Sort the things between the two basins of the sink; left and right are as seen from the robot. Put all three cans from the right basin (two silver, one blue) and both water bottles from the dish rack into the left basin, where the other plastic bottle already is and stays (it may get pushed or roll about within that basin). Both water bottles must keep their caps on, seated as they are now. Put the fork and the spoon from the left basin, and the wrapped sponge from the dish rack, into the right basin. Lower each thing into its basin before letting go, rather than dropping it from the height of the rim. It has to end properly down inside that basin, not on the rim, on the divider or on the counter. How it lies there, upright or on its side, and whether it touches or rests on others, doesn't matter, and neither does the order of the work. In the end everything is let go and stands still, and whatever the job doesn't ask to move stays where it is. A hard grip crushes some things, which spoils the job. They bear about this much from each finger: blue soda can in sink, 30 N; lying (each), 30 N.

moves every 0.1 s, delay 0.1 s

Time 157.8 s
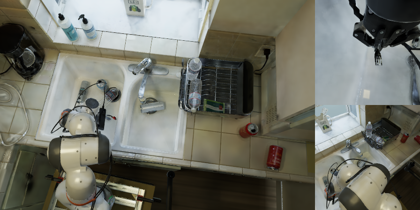C573 R383862324462590480497477403011e429708270

R542443509499521490490
R546440508500523489490
R547441505501524489490
R548443504501525489490
R549446503502526490490
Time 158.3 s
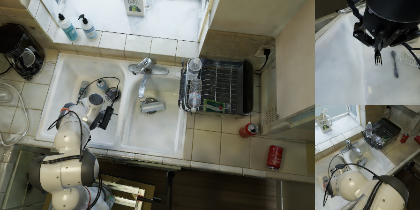C573 R397844329466593487470477407011e422699254

R549449504503526491490
R546455503504524493490
R543460503504522494490
R541465502505521495490
R541468503505520496490
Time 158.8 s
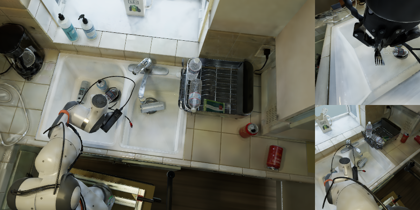C573 R413827331474596500441484421011e411695236

R542470502506520496490
R543472502506521497490
R544475502506521497490
R545477503506521498490
R547480503507521498490
